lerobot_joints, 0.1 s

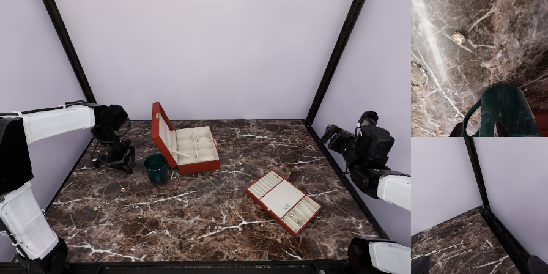R joints 0 59 26 23 15 18, 354 -463 223, 93 -31 -18, -35 -90 -25, 96. L joints -15 101 78 -63 15 -106, 314 274 101, -2 -27 -96, 100 0 -2, 30. Camera -166 5 652, 76 0 -65, -1 -100 0
{"right_j1.pos": 0.0, "right_j2.pos": 58.8, "right_j3.pos": 26.1, "right_j4.pos": 22.7, "right_j5.pos": 14.9, "right_j6.pos": 17.5, "right_grip.pos": 100, "left_j1.pos": -14.7, "left_j2.pos": 101.1, "left_j3.pos": 78.4, "left_j4.pos": -63.3, "left_j5.pos": 14.5, "left_j6.pos": -105.6, "left_grip.pos": 31}

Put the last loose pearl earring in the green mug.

{"right_j1.pos": 0.0, "right_j2.pos": 58.8, "right_j3.pos": 26.1, "right_j4.pos": 22.7, "right_j5.pos": 14.9, "right_j6.pos": 17.5, "right_grip.pos": 100, "left_j1.pos": -14.9, "left_j2.pos": 98.0, "left_j3.pos": 70.8, "left_j4.pos": -60.0, "left_j5.pos": 4.5, "left_j6.pos": -105.3, "left_grip.pos": 32}
